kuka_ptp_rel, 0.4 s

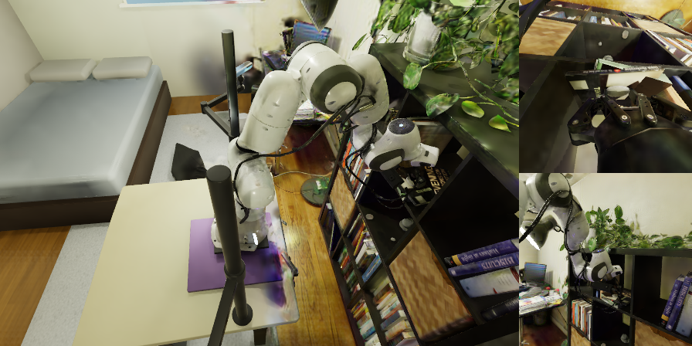R joints 8 18 -2 -133 1 184 -1, 650 65 414, 53 6 -85, -9 100 1, 53. Camera -35 -528 1156, 8 69 -72, 99 -12 0

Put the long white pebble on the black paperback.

PTP_REL {A1 0.29, A2 -0.05, A3 -0.27, A4 -0.01, A5 0.00, A6 0.10, A7 0.11}
GRIP(72.0)
